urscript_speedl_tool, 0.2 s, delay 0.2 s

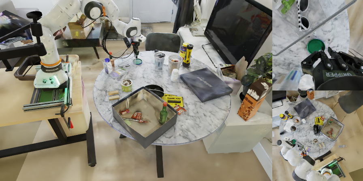R -8 863 1396, -1 100 0, -25 0 97, 24. Camera 907, 0 68 73, 100 1 0

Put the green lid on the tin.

speedl(in_tool([-0.007, 0.004, 0.034, 0.00, 0.00, 0.00]), a=5)
rq_move(185)
